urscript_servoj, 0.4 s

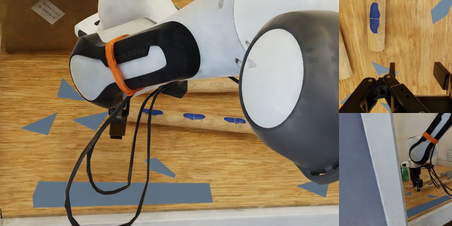R joints -13 39 25 -106 -27 140 -56, 633 115 67, 2 -1 -100, -99 10 -2, 59. Camera 3 202 870, 62 -18 -77, -11 -98 14
servoj([-0.2351, 0.6819, 0.4408, -1.8456, -0.4652, 2.4461, -0.9845])
rq_move(84)

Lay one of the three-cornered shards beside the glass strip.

servoj([-0.1888, 0.8744, 0.4711, -1.6027, -0.5208, 2.3531, -1.2521])
